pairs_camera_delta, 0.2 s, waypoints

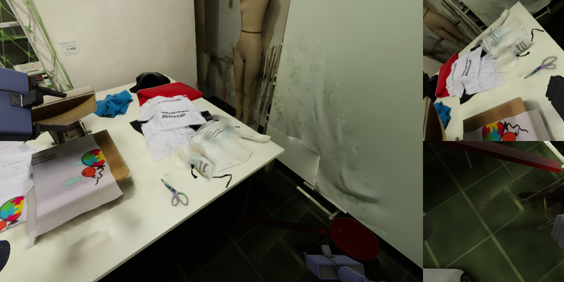R 419 454 794, 0 22 98, 100 1 0, 82. L -367 -73 494, 56 3 82, 27 94 -21, 82. Base. Head 0 40. Camera 759, 0 -77 -64

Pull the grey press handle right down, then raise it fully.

R: position x=+0 y=+0 z=+0 rotation rx=+0.1 ry=+0.1 rz=-0.1 | L: position x=+0 y=+0 z=+0 | base forward=+10 left=+0 turn_left=-0.6
